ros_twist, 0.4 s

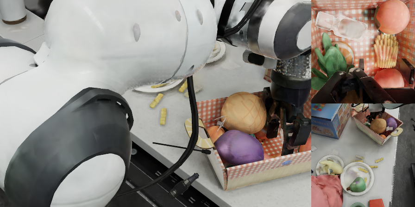R 717 -231 56, -15 -12 -98, -67 -72 19, 58. Camera 154 -315 632, 61 42 -67, 56 -83 0

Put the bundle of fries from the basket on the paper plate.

twist: {linear: {x: -0.002, y: -0.001, z: -0.053}, angular: {x: 0.01, y: 0.00, z: -0.01}}
gripper: {position: 0.059}
